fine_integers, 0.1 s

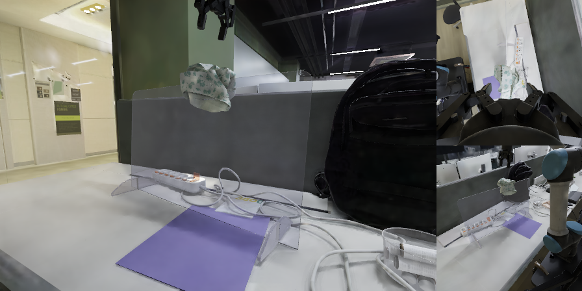R 592 -9 538, 1 26 -97, 98 -20 -4, 85. Camera 14 -324 295, 88 45 -13, 45 -89 1
59196,-861,53841,-22770,-18550,-2560,8471

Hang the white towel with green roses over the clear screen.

57917,-621,54530,-22838,-18627,-2697,8478
